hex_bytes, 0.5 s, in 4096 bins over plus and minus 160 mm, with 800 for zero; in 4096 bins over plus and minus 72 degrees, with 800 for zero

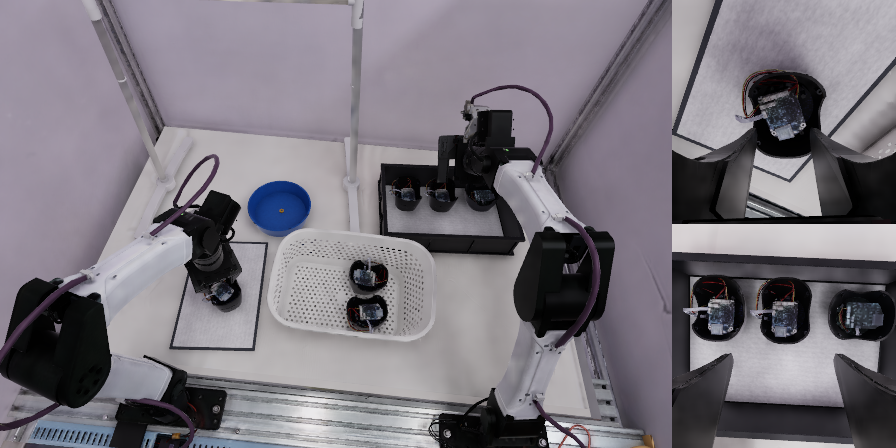R 304 709 628, -2 70 72, 100 0 2, 78. L -228 793 390, -18 94 28, 87 2 49, 43. Camera 874, 2 83 56, 100 -3 0

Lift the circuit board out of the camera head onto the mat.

8008008008008008001CB7AA8308668337E86207EF
